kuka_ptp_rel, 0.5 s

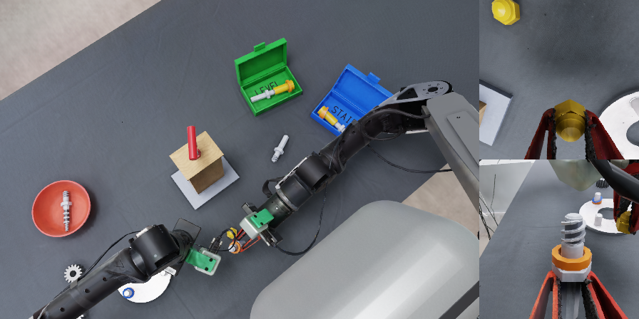R joints -1 142 -54 -37 -20 -3, 252 35 103, -3 93 -35, 100 1 -7, 13. L joints -21 146 -52 24 86 62, 331 132 85, 3 -10 -99, -41 91 -10, 24. Camera 222 61 919, 21 -17 -96, -63 -77 0

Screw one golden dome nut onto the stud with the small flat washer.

R: PTP_REL {A1 3.05, A2 2.35, A3 -3.62, A4 -2.61, A5 -3.38, A6 2.63}
R: GRIP(0.0)
L: PTP_REL {A1 -6.54, A2 -5.03, A3 6.63, A4 -2.55, A5 -7.04, A6 -57.85}
L: GRIP(8.8)
